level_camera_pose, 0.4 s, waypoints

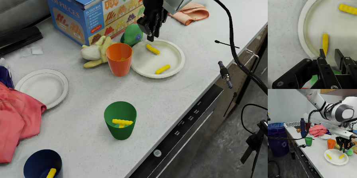R 61 545 684, 0 100 0, -64 0 -77, 24. Camera 612, 0 76 65, 100 0 0
R515636421500600500436500423024

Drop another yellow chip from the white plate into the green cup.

R515649421500600500436500423024
